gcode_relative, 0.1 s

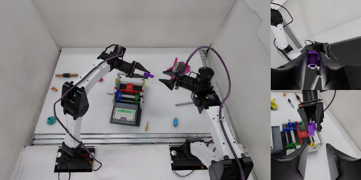R 288 -150 327, 51 85 -10, 83 -45 33, 35. L 335 -76 274, -20 -90 -38, 79 -38 48, 27. Camera -170 -14 946, 53 -1 -85, -1 -100 0

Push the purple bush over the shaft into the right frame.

T1 G91 G1 X2.4 Y2.4 Z-2.9 A0.0 B-0.2 C0.1 S35.2
T2 G91 G1 X-0.7 Y0.2 Z0.6 A0.0 B0.0 C0.0 S0.0
